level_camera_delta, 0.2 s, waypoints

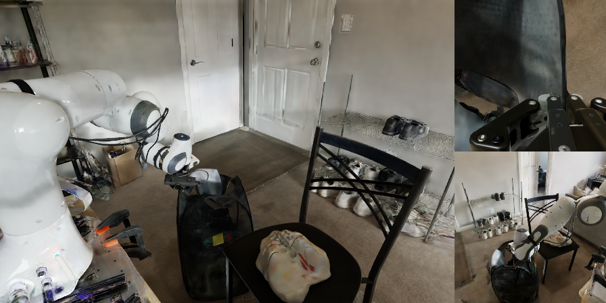R -260 770 1114, -15 97 20, -99 -15 -4, 5. Camera 567, -1 44 90, 100 3 0

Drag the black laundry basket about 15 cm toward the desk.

R494496506501501501495
